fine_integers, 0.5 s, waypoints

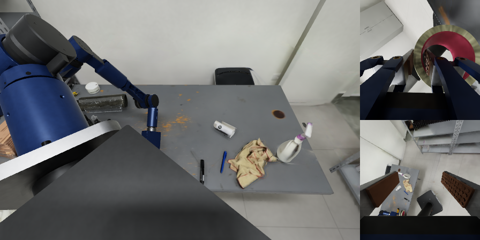R 254 -503 769, 59 2 -81, -51 -76 -39, 75. L 135 343 127, -69 -52 -50, 69 -28 -67, 19. Base. Head 40 51. Camera 6 39 871, 47 41 -78, 65 -76 -1
25377,-50275,76872,-26216,9513,-8451,7540,13522,34266,12682,-18978,-18125,15091,1875,0,0,0,6992,8987

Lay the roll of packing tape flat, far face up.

25379,-50290,76876,-26216,9509,-8422,7540,23597,38805,14159,-20505,-15704,7773,0,1,0,3,6970,8999
